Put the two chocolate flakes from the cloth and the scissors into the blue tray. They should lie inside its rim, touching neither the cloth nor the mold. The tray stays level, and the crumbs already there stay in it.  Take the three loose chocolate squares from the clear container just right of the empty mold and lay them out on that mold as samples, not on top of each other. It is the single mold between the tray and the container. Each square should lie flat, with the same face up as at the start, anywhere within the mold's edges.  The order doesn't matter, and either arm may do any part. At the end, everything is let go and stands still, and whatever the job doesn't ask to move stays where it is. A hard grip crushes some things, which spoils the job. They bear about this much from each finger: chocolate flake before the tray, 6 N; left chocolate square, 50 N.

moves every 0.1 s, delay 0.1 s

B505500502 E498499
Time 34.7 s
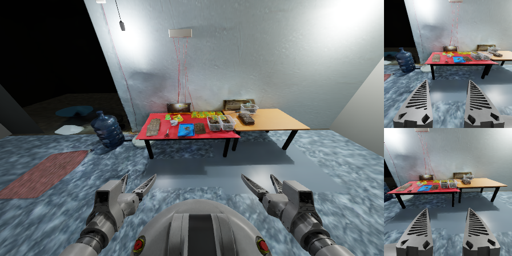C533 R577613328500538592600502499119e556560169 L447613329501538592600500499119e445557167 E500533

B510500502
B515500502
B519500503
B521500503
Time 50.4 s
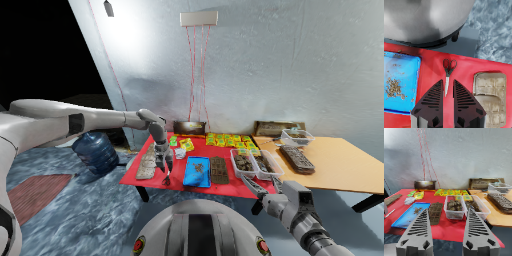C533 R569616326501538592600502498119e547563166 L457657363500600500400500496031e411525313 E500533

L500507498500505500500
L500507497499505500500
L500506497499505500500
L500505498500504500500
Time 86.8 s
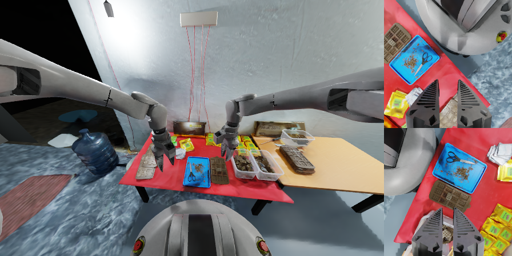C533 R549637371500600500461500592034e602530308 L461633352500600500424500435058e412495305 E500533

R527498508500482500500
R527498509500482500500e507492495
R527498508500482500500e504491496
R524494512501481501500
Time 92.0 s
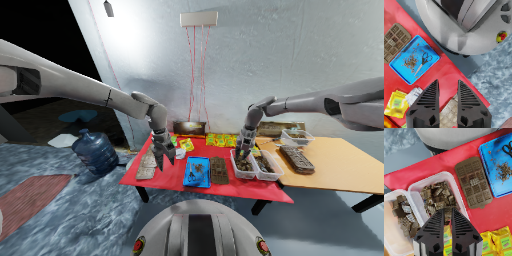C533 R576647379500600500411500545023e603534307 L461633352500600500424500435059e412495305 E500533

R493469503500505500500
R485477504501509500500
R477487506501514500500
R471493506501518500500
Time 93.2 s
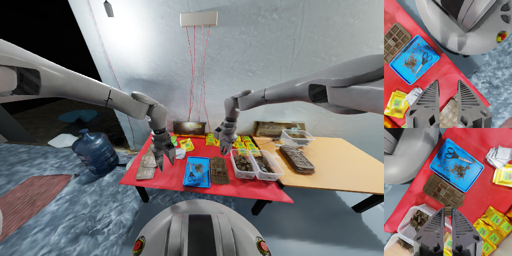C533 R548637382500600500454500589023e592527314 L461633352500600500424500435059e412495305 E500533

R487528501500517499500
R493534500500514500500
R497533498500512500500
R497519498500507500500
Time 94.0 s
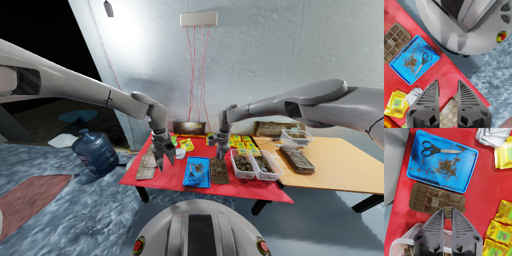C533 R543655383501600500481500598023e585538317 L461633352500600500424500435059e412495305 E500533

R497510500500502501500
R497508500500502501500
R497506500
R497505500
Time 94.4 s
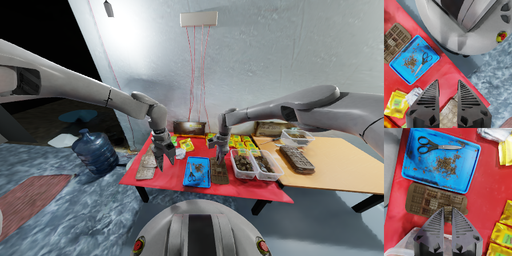C533 R543660383500600500483500599023e584541317 L461633352500600500424500435059e412495305 E500533

R498504501500502500500
R498504501
R497504501
R497504500
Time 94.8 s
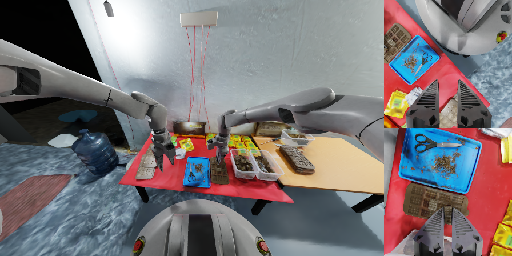C533 R543662383501600500485500599023e583542317 L461633352500600500424500435059e412495305 E500533

R497501500
R498499501
R498499501
R498499501
R497499501
R498499500
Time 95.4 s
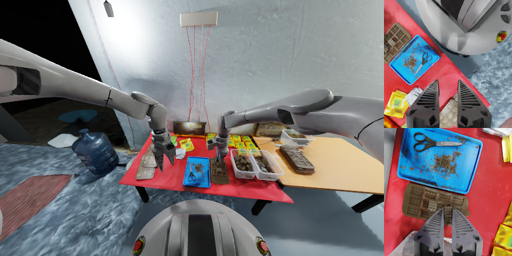C533 R543663383501600500485500599023e583543317 L461633352500600500424500435059e412495305 E500533

hold
hold
hold
hold
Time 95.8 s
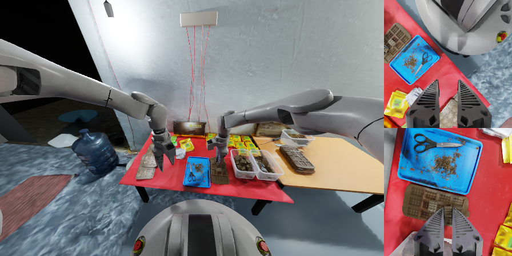C533 R543663383501600500485500599023e583543317 L461633352500600500424500435059e412495305 E500533

R500499501500501500514
R500499501500500500509
hold
hold
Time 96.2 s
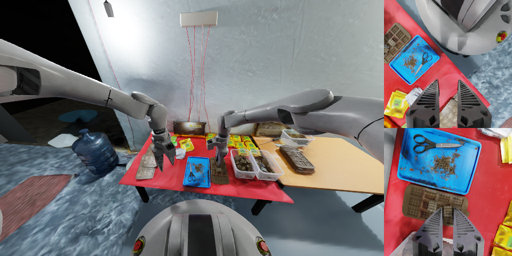C533 R543663383500600500485500599032e583543317 L461633352500600500424500435059e412495305 E500533

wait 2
R501486500500501500500
R500473500
R501456501500506500500
R500446502500510500500
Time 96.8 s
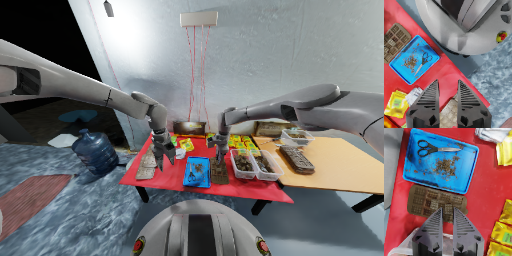C533 R543656382500600499487501599032e584539317 L461633352500600500424500435059e412495305 E500533

R508449502501511500540
R516456499501511501540
R527473495501509501540
R533487494501507500532
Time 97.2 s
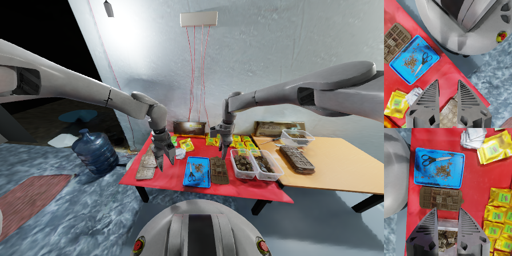C533 R547639381500600499501501600074e589529315 L461633352500600500424500435059e412495305 E500533

R535495493500506500521e526499487
R535497493500506500508e526501485
R536499490500506500500
R538500489500506500500
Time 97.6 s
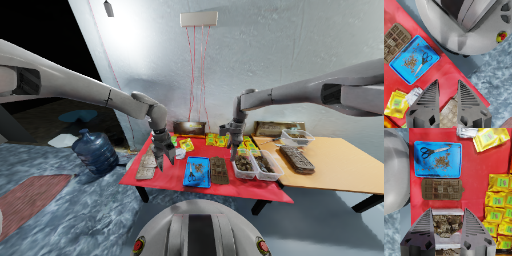C533 R560637378500600499508501600099e599527310 L461633352500600500424500435059e412495305 E500533

R524498496501504500500
R524498496501504500500
R532499493500504500500
R538499492500505500500
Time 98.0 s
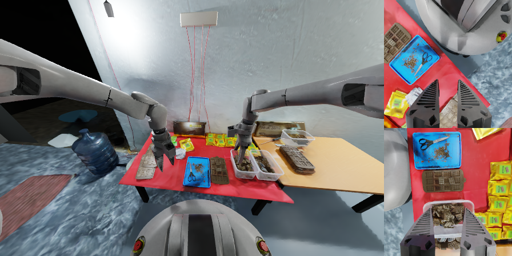C533 R571637374500600499514501599099e606526305 L461633352500600500424500435059e412495305 E500533

R522498495500503500500
R522501495501504500500
R530505492501505500500
R528504493500504500500
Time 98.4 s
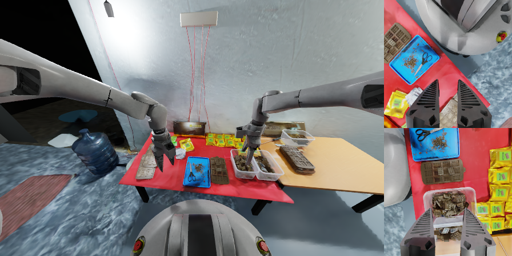C533 R582637372500600499520500598099e612526300 L461633352500600500424500435059e412495305 E500533

R514512498
R505519500
R503522498
R501518497
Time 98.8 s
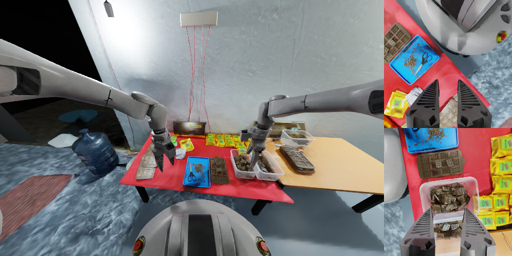C533 R588642371500600500522500598099e614528297 L461633352500600500424500435059e412495305 E500533

R501515497e502512498
R500512498e502511497
R502512494
R502509496
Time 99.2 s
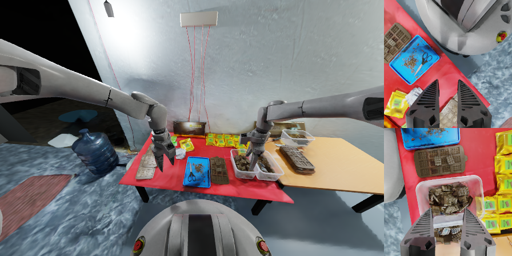C533 R588648370500600500522500598099e614532297 L461633352500600500424500435059e412495305 E500533

R502506499
R501506500
R501506500
R501506500
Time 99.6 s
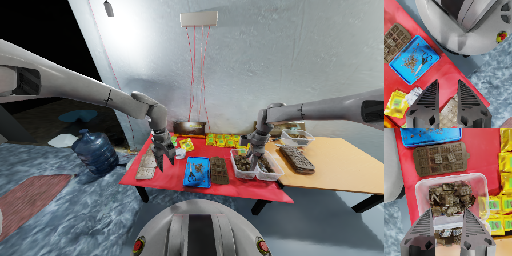C533 R589650369500600499522501598099e614533297 L461633352500600500424500435059e412495305 E500533

R500505500
R500503500
hold
hold
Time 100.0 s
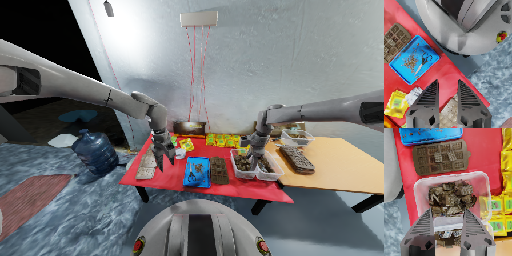C533 R589651369500600499522501598099e614534297 L461633352500600500424500435059e412495305 E500533

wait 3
R499502501501502501500
R499504501
R501504499
R501503499499501500500
R500502500
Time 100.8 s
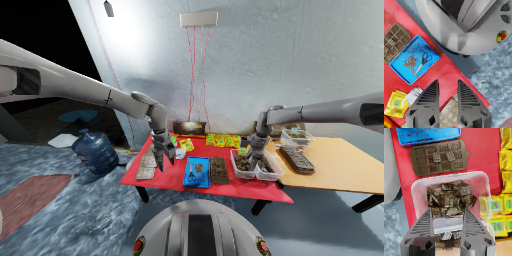C533 R589653370500600500524500597099e615535297 L461633352500600500424500435059e412495305 E500533

R498503499
R498504498
R499503498
R499502499
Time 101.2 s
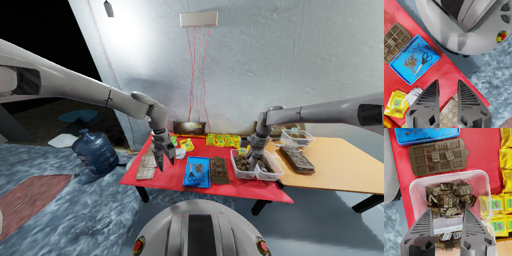C533 R589653370500600500524500597100e614535297 L461633352500600500424500435059e412495305 E500533

R498502499
R498502498
R498502498
R499502498
R499502498
R498502498
R497500494500500500486
R496499490500499500486
